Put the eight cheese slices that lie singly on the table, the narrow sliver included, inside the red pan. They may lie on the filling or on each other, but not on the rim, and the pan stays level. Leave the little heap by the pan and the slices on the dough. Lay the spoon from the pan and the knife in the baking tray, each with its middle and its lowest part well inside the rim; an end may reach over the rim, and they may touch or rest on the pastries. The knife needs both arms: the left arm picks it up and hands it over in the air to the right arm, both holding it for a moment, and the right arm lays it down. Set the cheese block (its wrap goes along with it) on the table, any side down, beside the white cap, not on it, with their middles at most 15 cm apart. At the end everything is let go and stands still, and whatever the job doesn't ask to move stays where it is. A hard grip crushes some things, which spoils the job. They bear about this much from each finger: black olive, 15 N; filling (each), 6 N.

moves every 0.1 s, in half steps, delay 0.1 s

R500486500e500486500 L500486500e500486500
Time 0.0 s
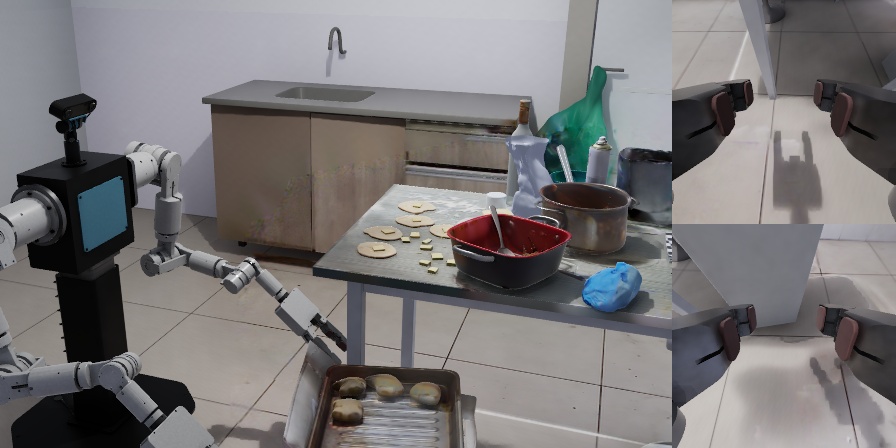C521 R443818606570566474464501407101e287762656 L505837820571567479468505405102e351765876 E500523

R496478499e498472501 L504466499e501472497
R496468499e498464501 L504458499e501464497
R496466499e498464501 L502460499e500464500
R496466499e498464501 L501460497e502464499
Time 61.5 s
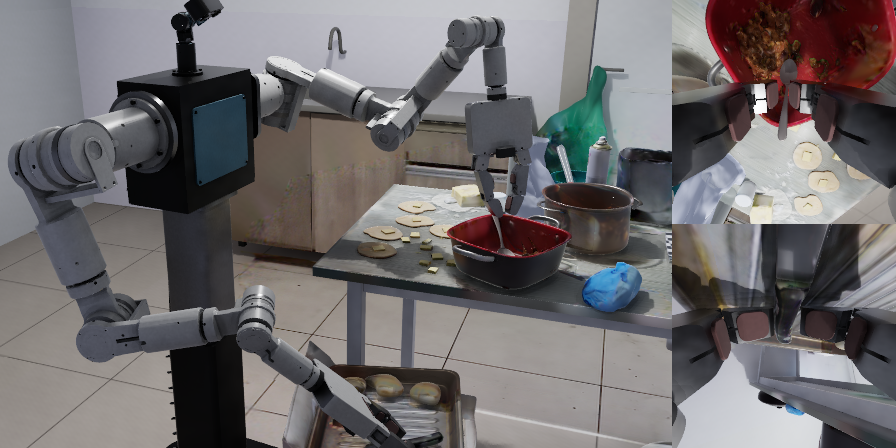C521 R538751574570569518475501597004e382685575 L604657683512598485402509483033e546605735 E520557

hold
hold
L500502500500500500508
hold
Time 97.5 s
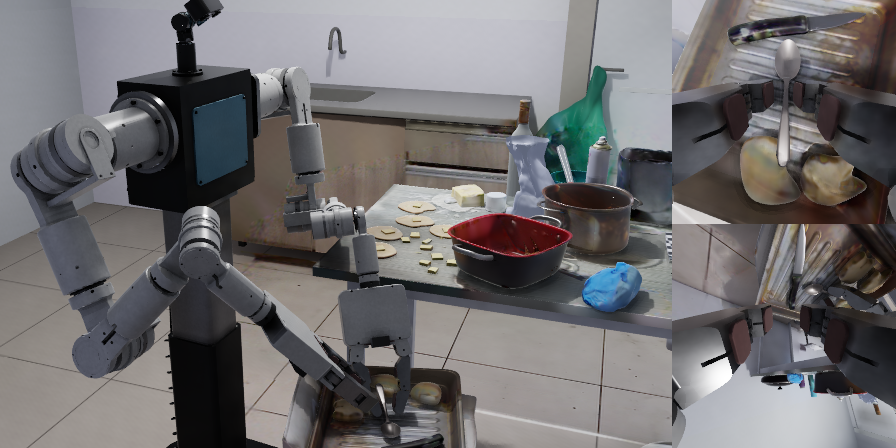C521 R512705556562574526468493595055e389679551 L528748603514585449401508486037e494676737 E520557

L500500500500500500509
hold
hold
L500500500500500500510
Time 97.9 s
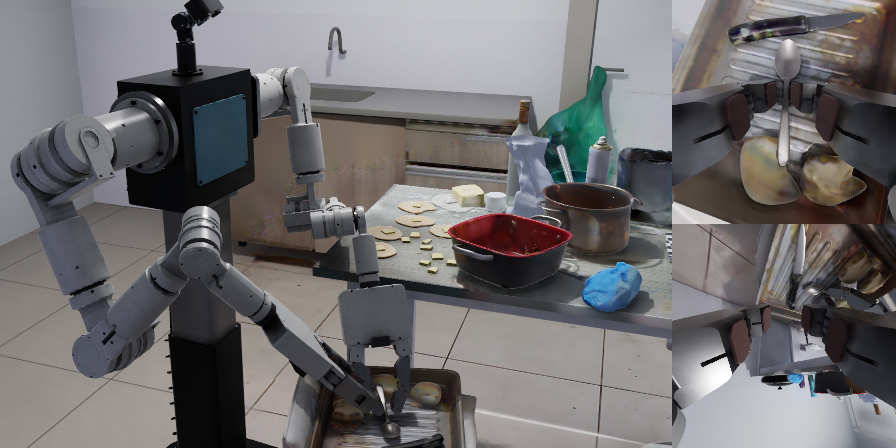C521 R512705556562574526468493595058e389679551 L528748603514585449401508486037e494676737 E520557

hold
hold
L500502500500500500507
hold
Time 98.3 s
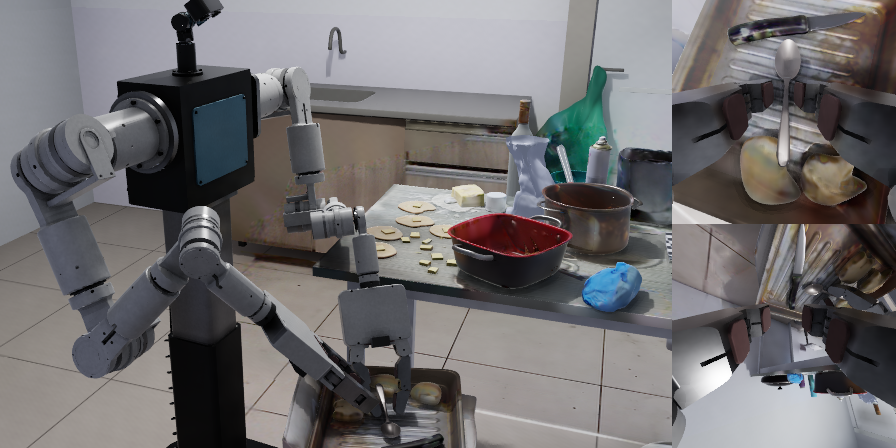C521 R512705556562574526468493595057e389679551 L528748603514585449401508486042e494676737 E520557

hold
R500502500500500500505 L500500500500500500506
hold
hold
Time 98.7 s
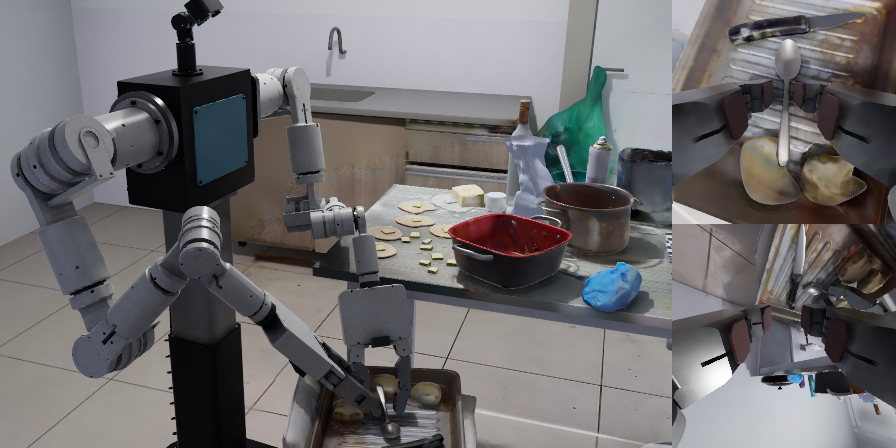C521 R512705556562574526468493595054e389679551 L528748603514585449401508486038e494676737 E520557

R500500500500500500506 L500500500500500500506
hold
hold
R500502500500500500506 L500502500500500500506
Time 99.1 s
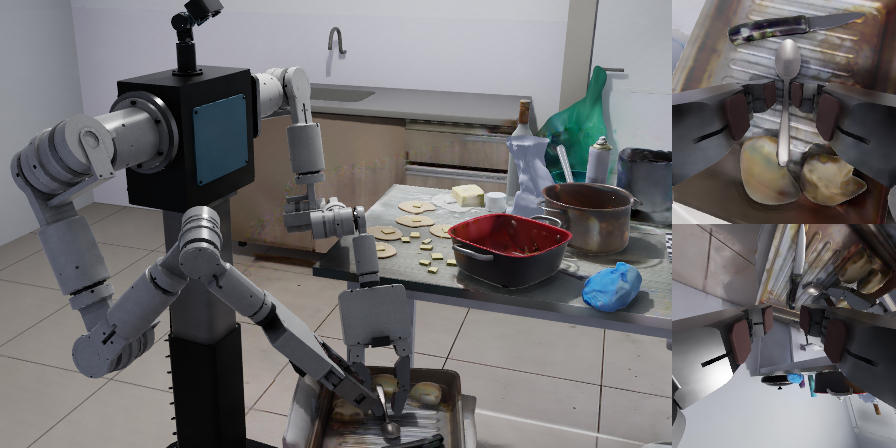C521 R512705556562574526468493595055e389679551 L528748603514585449401508486036e494676737 E520557

L500500500500500500506
hold
R500500500500500500506
L500502500500500500508
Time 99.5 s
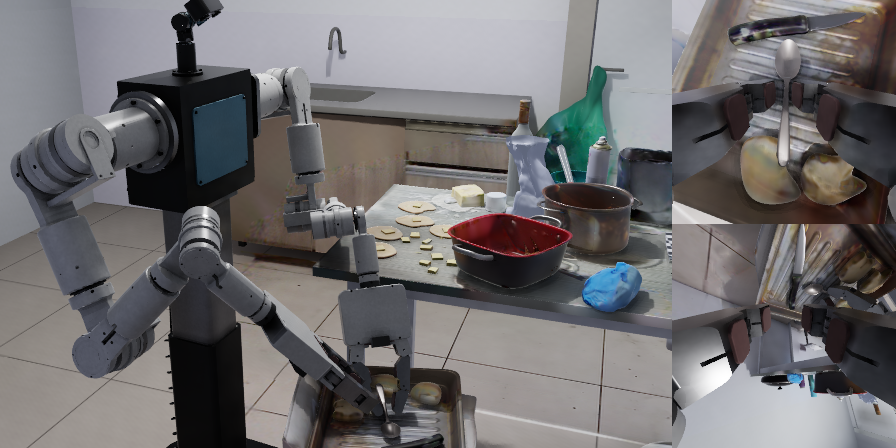C521 R512705556562574526468493595058e389679551 L528748603514585449401508486040e494676737 E520557

hold
R500500500500500500505
L500502500500500500509
hold
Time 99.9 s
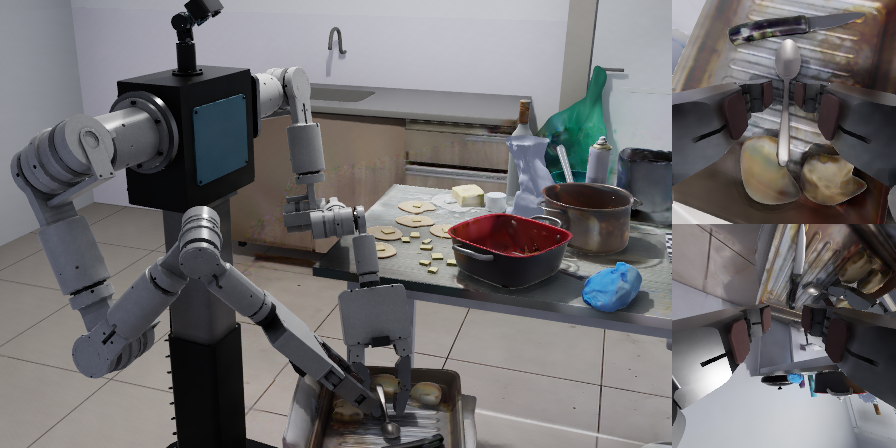C521 R512705556562574526468493595055e389679551 L528748603514585449401508486042e494676737 E520557

hold
L500500500500500500509
hold
hold
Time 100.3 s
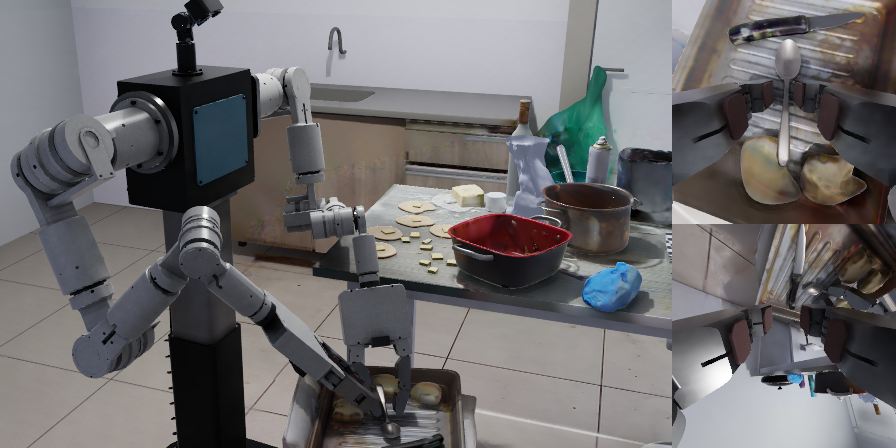C521 R512705556562574526468493595054e389679551 L528748603514585449401508486037e494676737 E520557

L500502500500500500509
hold
hold
R500502500500500500505 L500500500500500500506
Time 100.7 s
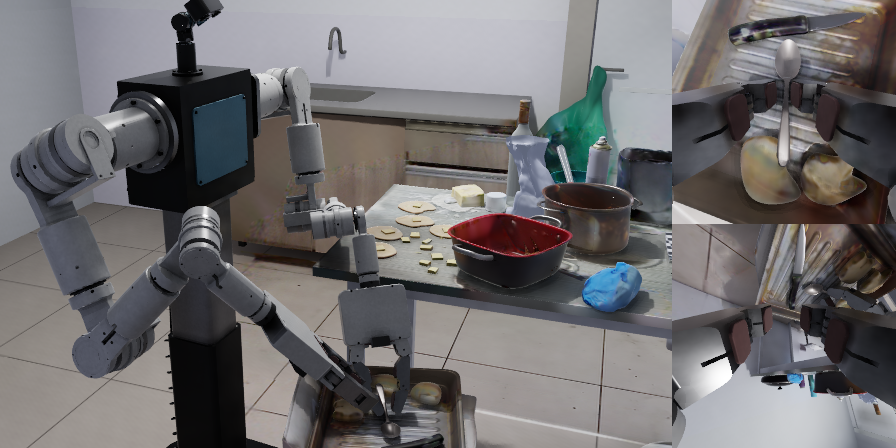C521 R512705556562574526468493595056e389679551 L528748603514585449401508486037e494676737 E520557

hold
hold
R500500500500500500506 L500500500500500500506
L500500500500500500505
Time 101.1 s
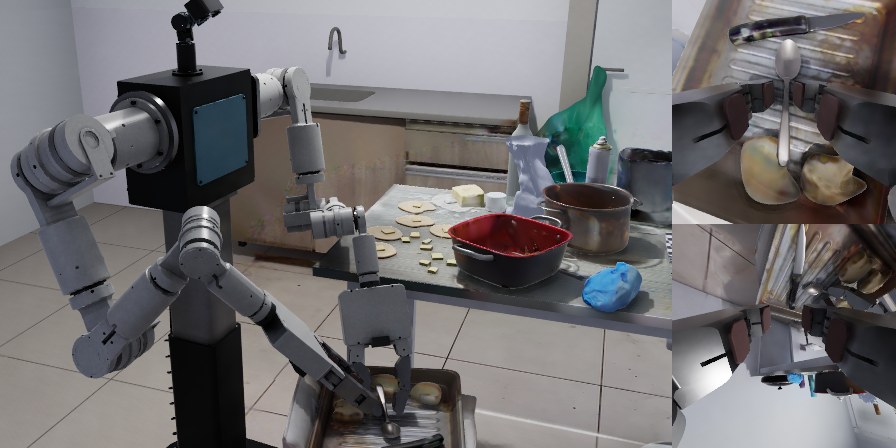C521 R512705556562574526468493595058e389679551 L528748603514585449401508486041e494676737 E520557

hold
R500502500500500500506
L500502500500500500508
hold
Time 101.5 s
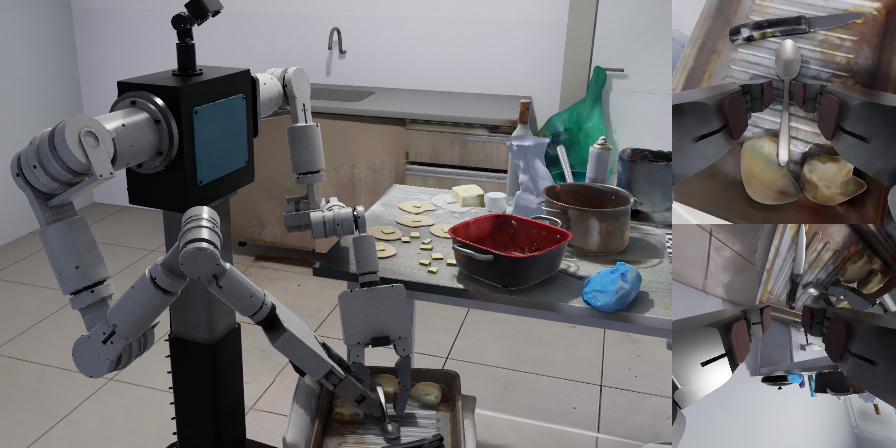C521 R512705556562574526468493595055e389679551 L528748603514585449401508486040e494676737 E520557

R500500500500500500505
L500500500500500500508
hold
R500502500500500502506
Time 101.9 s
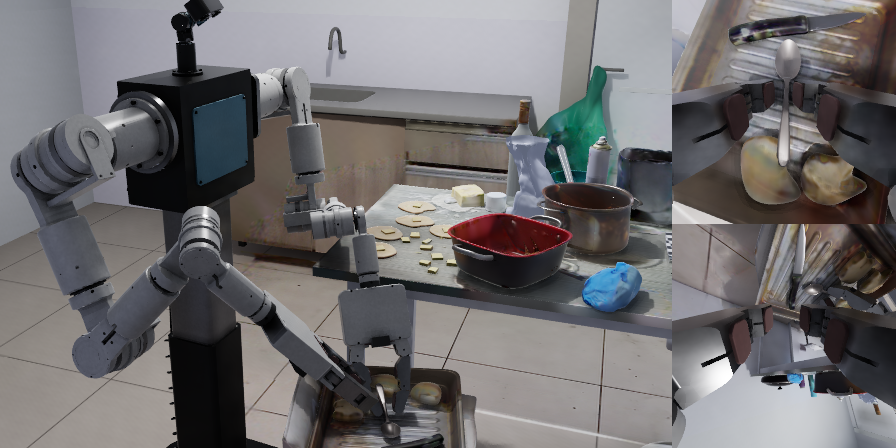C521 R512705556562574526468493595055e389679551 L528748603514585449401508486036e494676737 E520557

L500500500500500500510
hold
R500500500500500500505
L500502500500500500510
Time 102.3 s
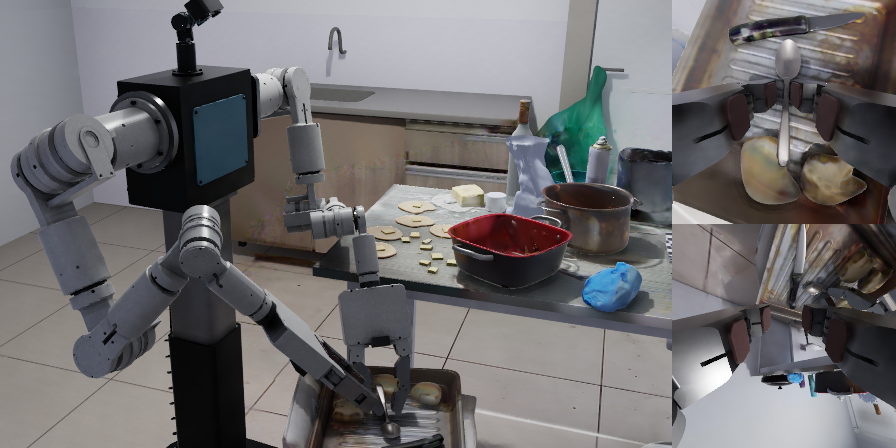C521 R512704555562574526468493595058e390679551 L528748603514585449401508486038e494676737 E520557

hold
R500500500500500500505
L500500500500500500509
hold
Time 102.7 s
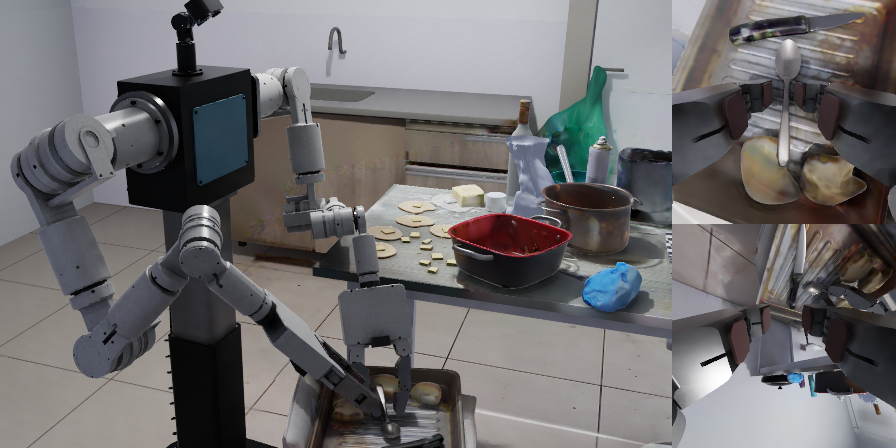C521 R512704555562574526468493595056e390679551 L528748603514585449401508486043e494676737 E520557

hold
L500502500500500500511
hold
hold
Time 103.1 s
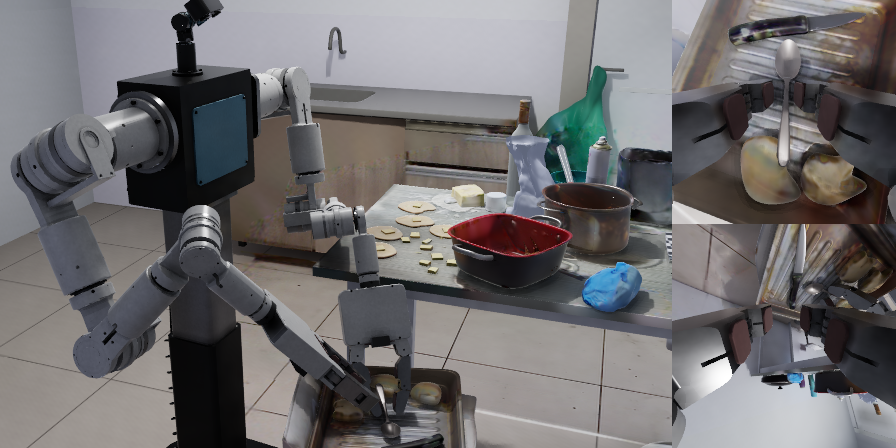C521 R512704555562574526468493595055e390679551 L528748603514585449401508486037e494676737 E520557

L500500500500500500509
hold
hold
R498502500500500500505 L500502500500500500506
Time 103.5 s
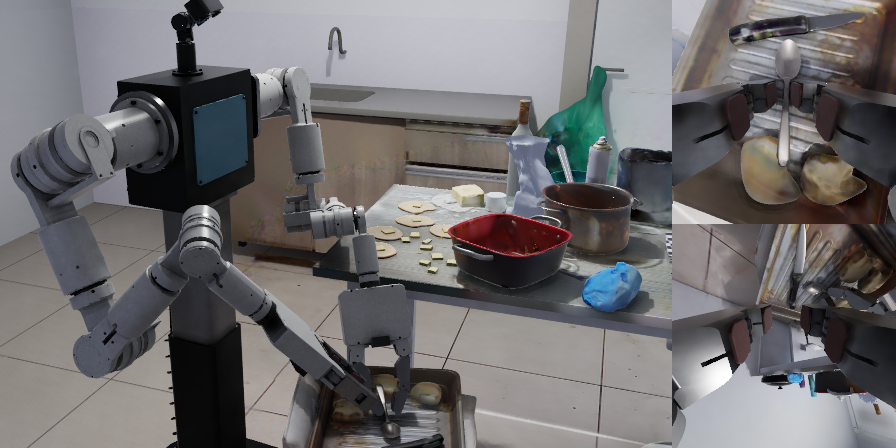C521 R512704555562574526468493595057e390679551 L528748603514585449401508486037e494676737 E520557

hold
hold
R500500500500500500505 L500500500500500500507
hold
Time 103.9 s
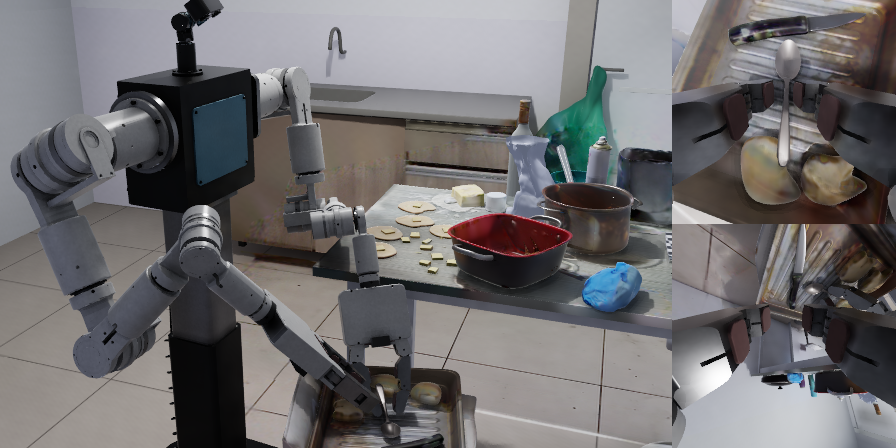C521 R512704555562574526468493595058e390679551 L528748603514585449401508486042e494676737 E520557

hold
R500502500500500500506 L500502500500500500505
L500500500500500500505
hold
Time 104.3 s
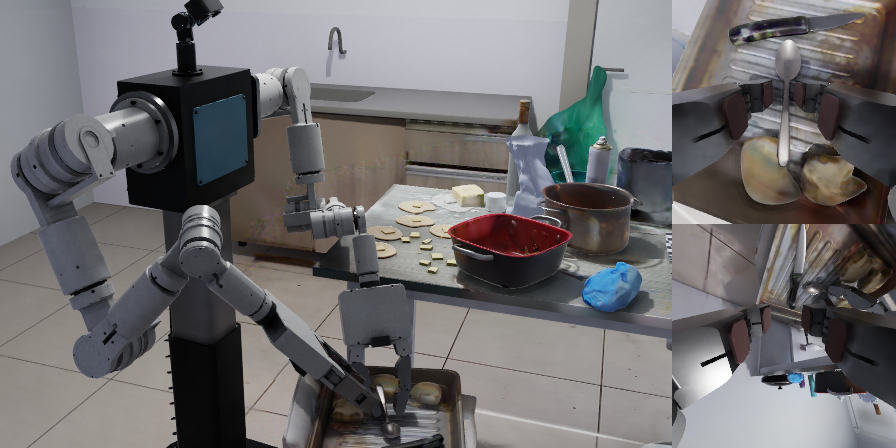C521 R512704555562574526468493595055e390679551 L528748603514585449401508486041e494676737 E520557

R500500500500500500505
L500502500500500500509
hold
hold
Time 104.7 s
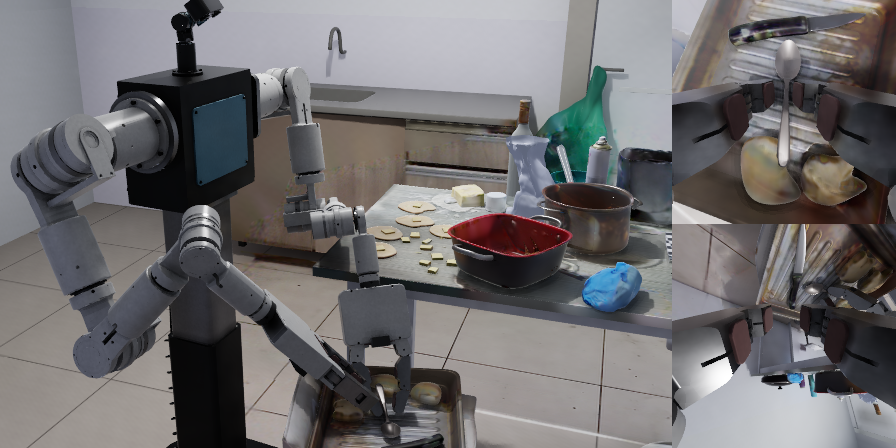C521 R512704555562574526468493595055e390679551 L528748603514585449401508486036e494676737 E520557

L500500500500500500509
L499486506
L497472512
L496444520500500500511
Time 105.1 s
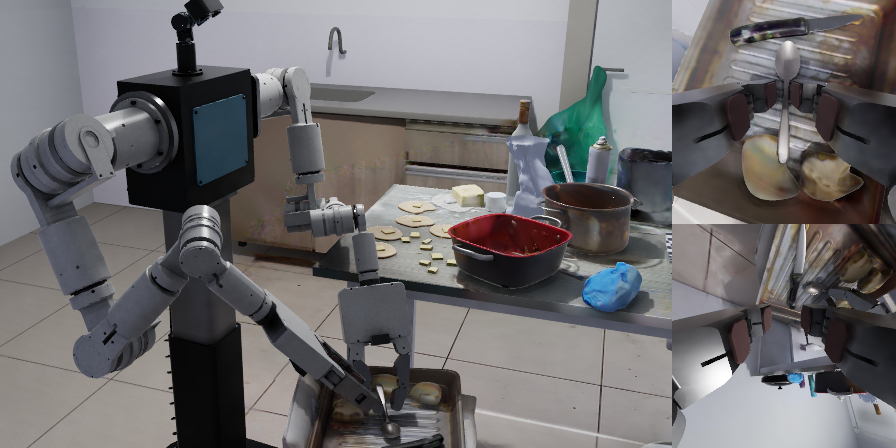C521 R512704555562574526468493595057e390679551 L528746604514585449401508486037e494676737 E520557

L495424529
L506408520498498500500
L517404512498498500511e514486481
L529382507496496500500e527474465
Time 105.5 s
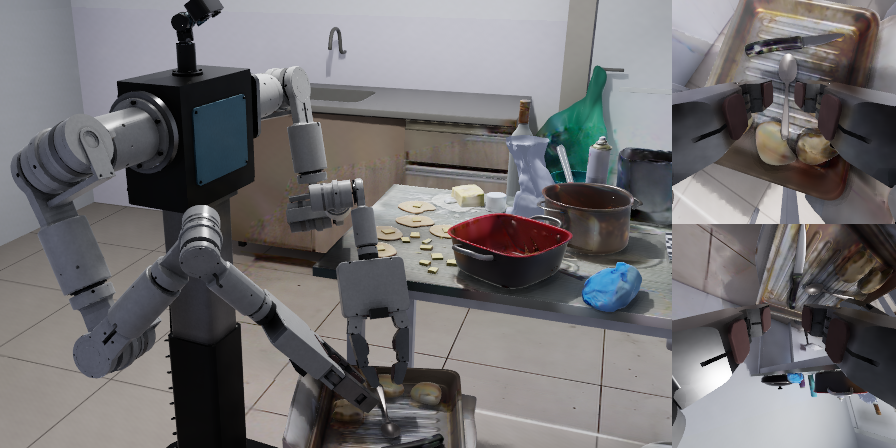C521 R512704555562574526468493595057e390679551 L528730609514585449401507485043e497674736 E520557

L537360505494496501500
R500500500500500500505 L543348504496496498513
L545346504496494498500
L544344502494494499500e576418457
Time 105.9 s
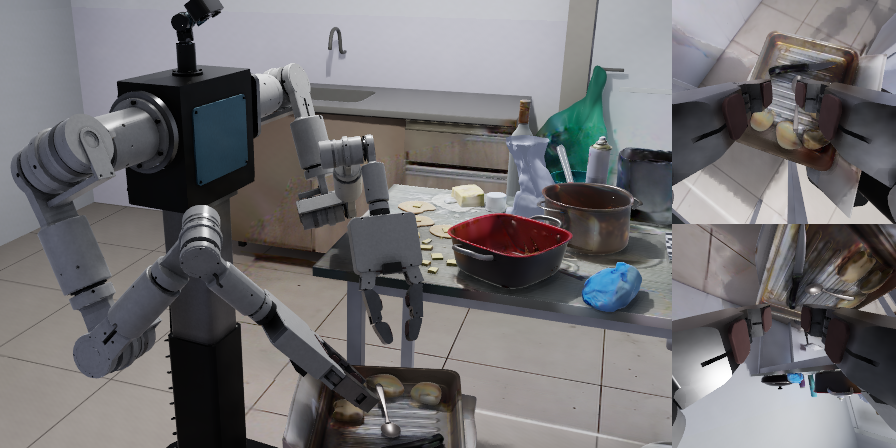C521 R512704556562574526468493595054e390679551 L535702612515584448402507482043e506665728 E520557

R500502500500500500506 L545344504494496499510e585406466
L564350514496492496505
L574358521494488497500
R500500500500500500505 L592380534489484495509e564434518
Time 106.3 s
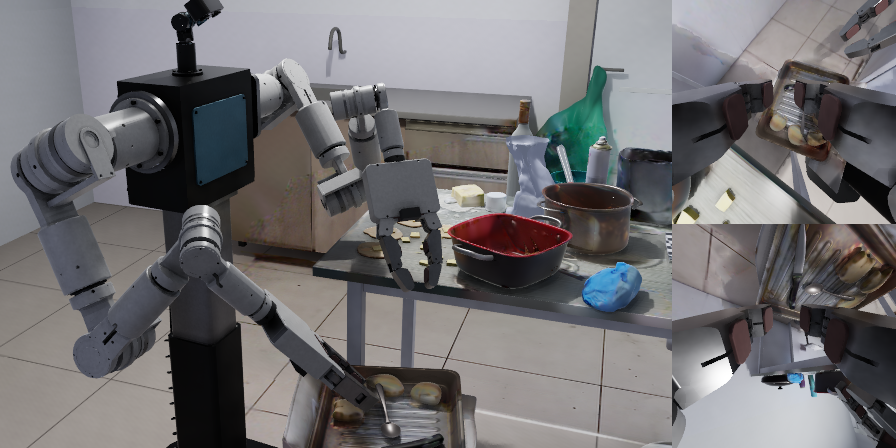C521 R512704556562574526468493595055e390679551 L546671614519582446403507476046e520649721 E520557

L611402548487480495505e565452546
L633438564487476493500
L641462567485472491505
L639484567483472494505e405554431
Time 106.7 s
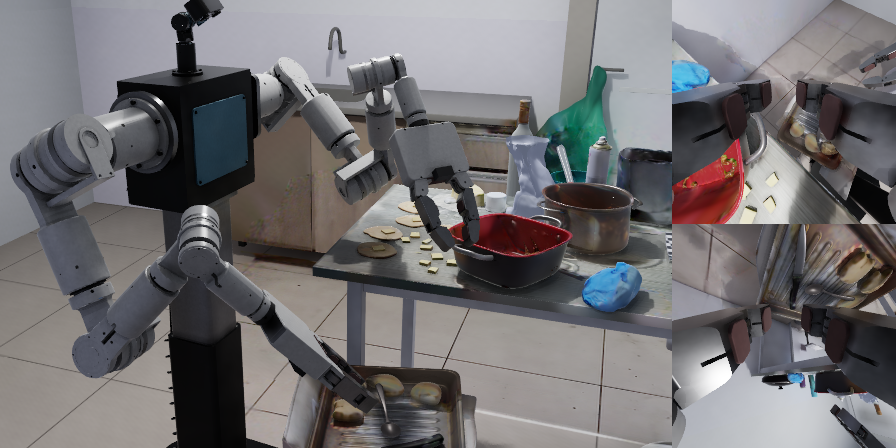C521 R512704555562574526469493595058e389679551 L571652624531576443408509461051e527641724 E520557

L632496560482472496500e446544479
L633498566482470496500
L638498575485470493509
L630498578485472493500e525530574
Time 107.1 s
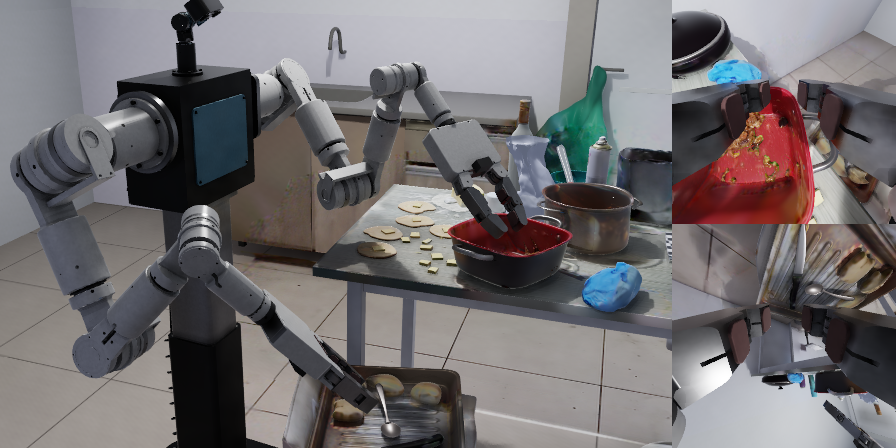C521 R512704555562574526468493595056e389679551 L600650638547566442419507442053e517650720 E520557

L626496582485472493500e530530587
R500502500500500500505 L631500588487472493506
L630498580485472491500
L615498571487474493500
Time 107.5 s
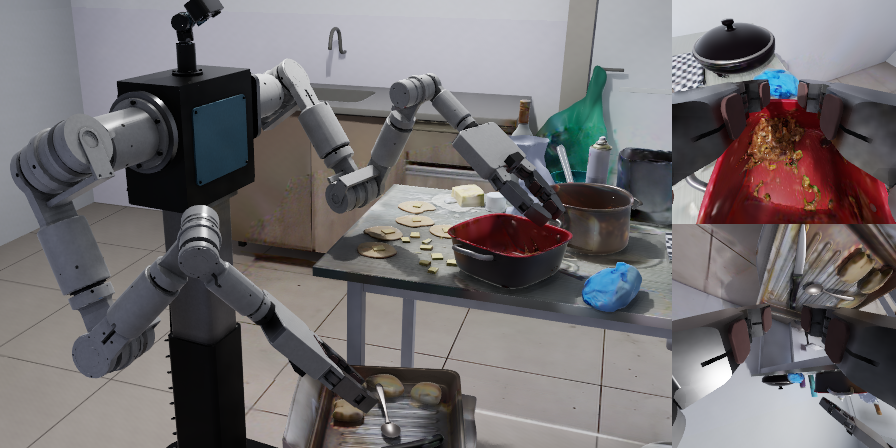C521 R512704555562574526469493595054e389679551 L627648654562556445432504427050e520655732 E520557

R500500500500500500506 L598502561489478495500
L568500540492486497508e508504523
L543502526496490498500e508502519
R500500500500500500507 L519500512
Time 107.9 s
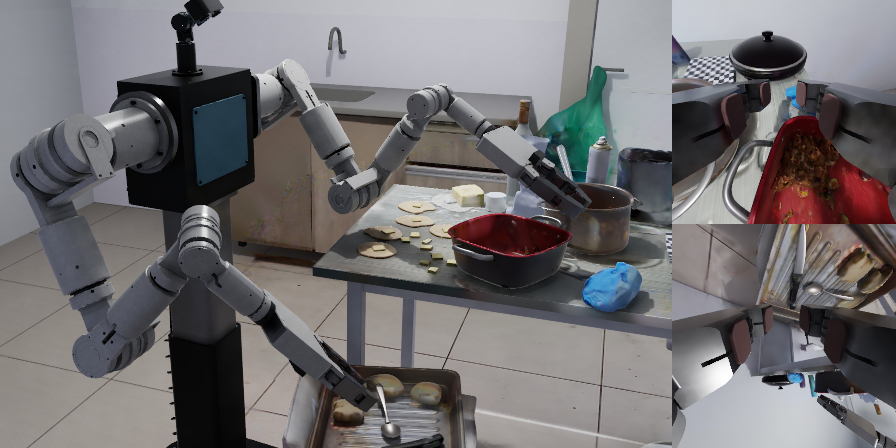C521 R512704555562574526468493595055e389679551 L646647665571550451443500418047e521657737 E520557

L504502504500500500509
hold
R500502500500500500505
L500502500500500500507
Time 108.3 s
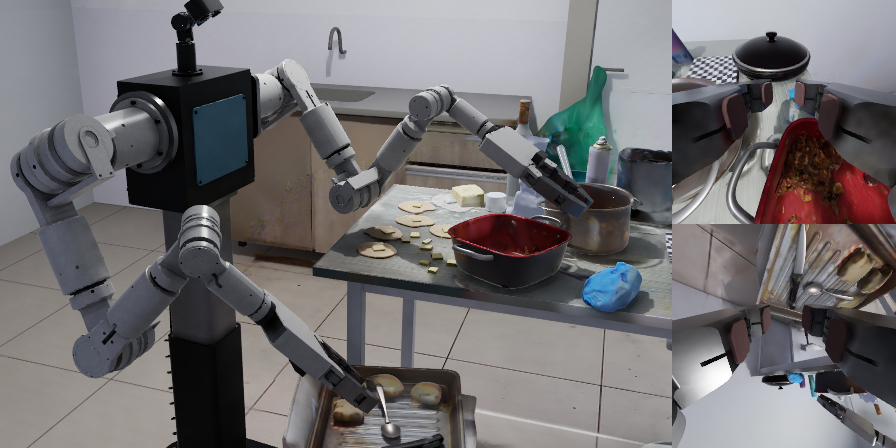C521 R512704555562574526468493595058e389679551 L647648666572550452444500417048e521657739 E520557

hold
R500500500500500500505
L500500500500500500505
L500500500500500500505
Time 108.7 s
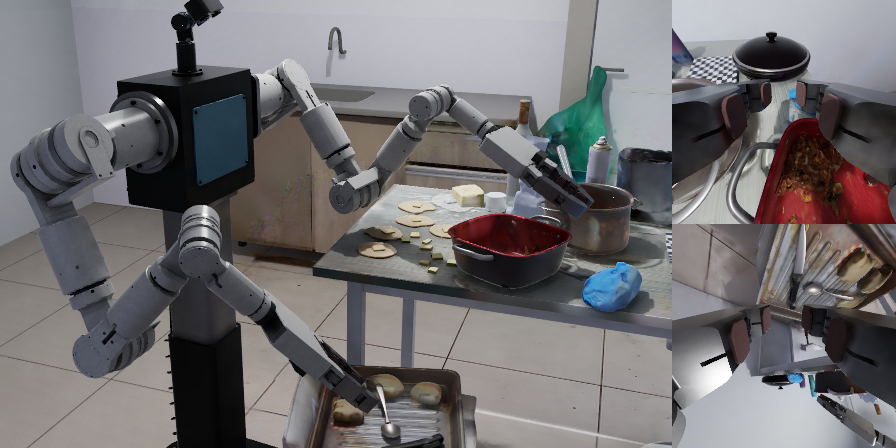C521 R512704555562574526468493595056e389679551 L647648666572550452444500417051e521657739 E520557

hold
hold
L500500500500500500509
hold
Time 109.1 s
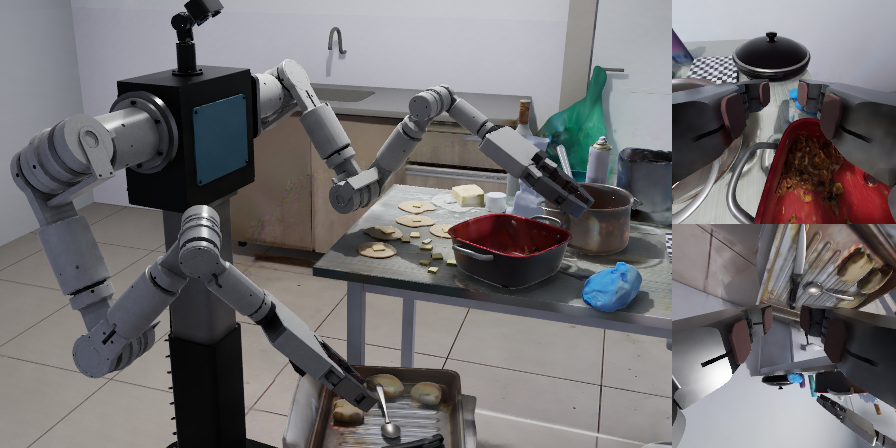C521 R512704555562574526468493595055e389679551 L647648666572550452444500417053e521657739 E520557

hold
L500502500500500500507
hold
hold
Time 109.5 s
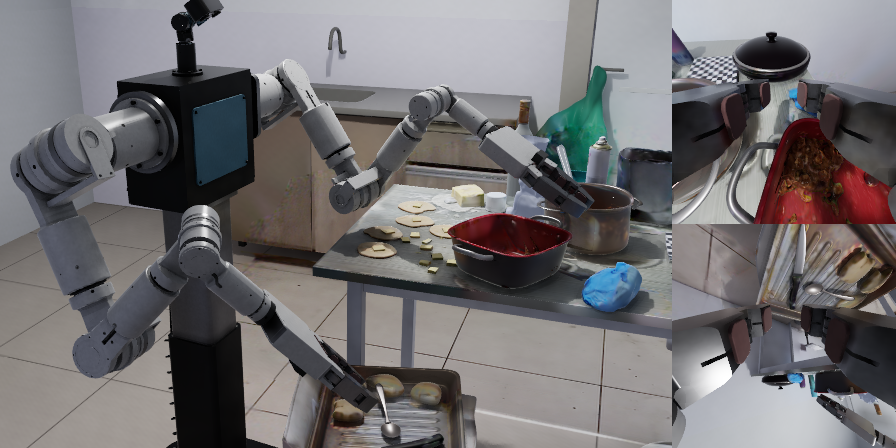C521 R512704555562574526468493595057e389679551 L647648666572550452444500417048e521657739 E520557

L500500500500500500506
L500500500500500500505
R500500500500500500505
hold
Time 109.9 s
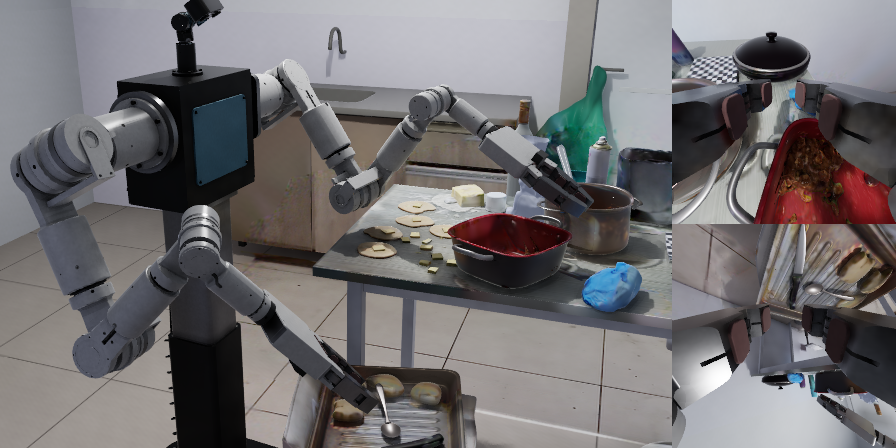C521 R512704555562574526469493595057e389679551 L647648666572550452444500417046e521657739 E520557

L500502500500500500508
R500502500500500500505
hold
L500500500500500500508
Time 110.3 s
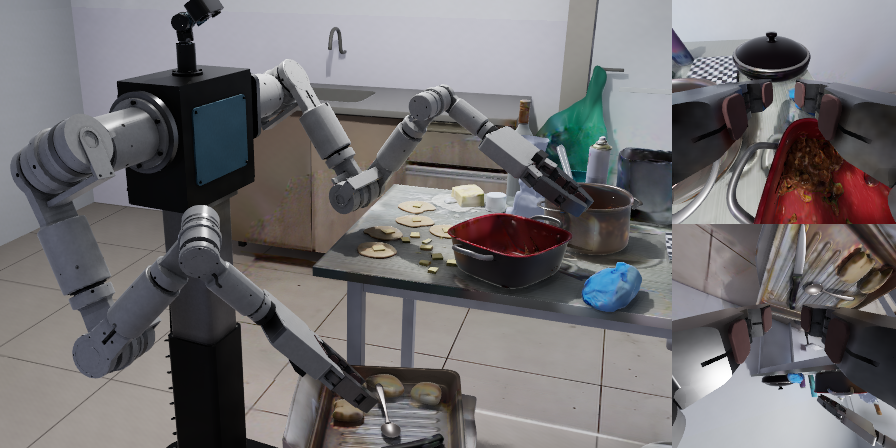C521 R512705555562574526469493595054e389679551 L647648666572550452444500417049e521657739 E520557

R500500500500500500506
hold
L500502500500500500506
R500502500500500500506
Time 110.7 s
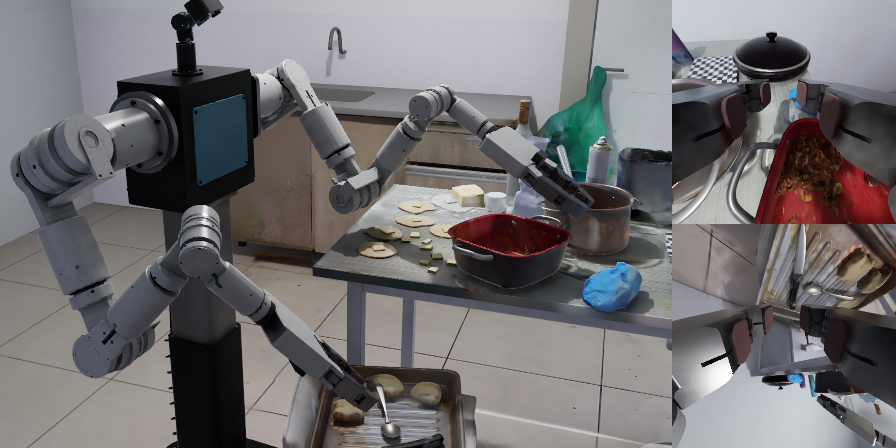C521 R512705555562574526469493595055e389679551 L647648666572550452444500417052e521657739 E520557

hold
hold
R500500500500500500506 L500500500500500500508
hold
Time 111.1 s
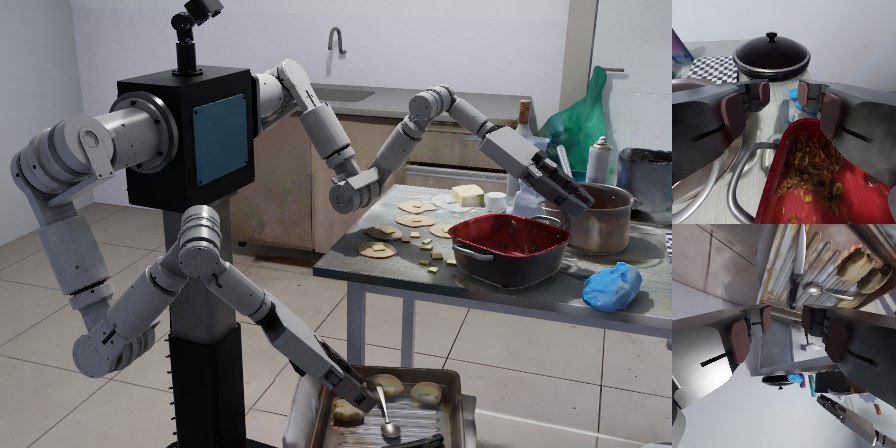C521 R512705555562574526469493595058e389679551 L647648666572550452444500417052e521657739 E520557

hold
R500500500500500500505 L500500500500500500508
hold
hold
